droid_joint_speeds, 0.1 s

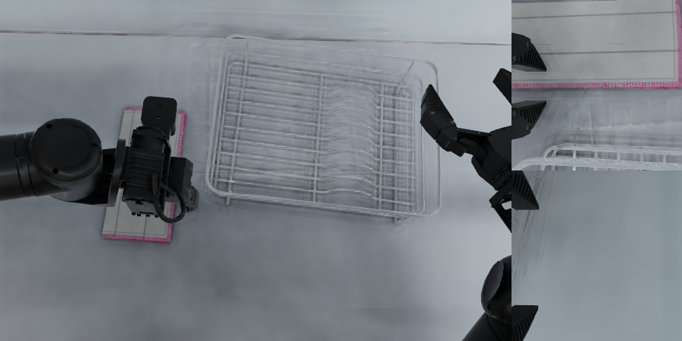R joints 4 -11 -35 -149 -8 68 41, 483 -353 268, 94 22 -27, 24 -97 2, 108. L joints -82 42 -102 -114 157 18 75, 352 71 29, 0 0 -100, -9 -100 0, 37. Camera 148 -1 847, 31 -9 -95, -2 -100 9

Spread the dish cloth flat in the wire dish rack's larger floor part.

[0.00, 0.00, 0.00, 0.00, 0.00, 0.00, 0.00, 0.00, 0.02, -0.02, -0.02, 0.05, -0.04, 0.01, -0.03, 0.66]
